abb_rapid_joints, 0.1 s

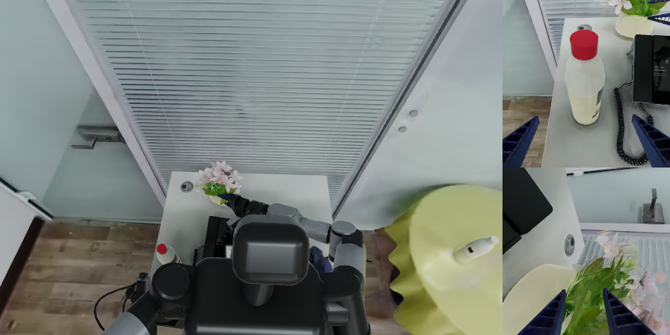R joints -58 -30 74 -80 15 4 -108, 460 150 134, 39 85 -35, 16 32 94, 41. L joints 96 53 1 -143 56 -31 113, 116 340 190, 87 1 -50, 1 -100 0, 102. Camera -124 15 1278, 55 1 -83, 3 -100 1
T_ROB_R: MoveAbsJ [-58.4,-29.8,73.7,-80.2,14.7,4.2,-108.3], vmax, fine, tool0;
T_ROB_R: g_MoveTo 40.6;
T_ROB_L: MoveAbsJ [95.6,53.4,0.9,-143.4,56.4,-31.1,112.7], vmax, fine, tool0;
T_ROB_L: g_MoveTo 101.8;

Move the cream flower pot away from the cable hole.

T_ROB_R: MoveAbsJ [-59.0,-30.3,74.1,-81.3,14.4,4.5,-108.2], vmax, fine, tool0;
T_ROB_R: g_MoveTo 16.7;
T_ROB_L: g_MoveTo 103.4;
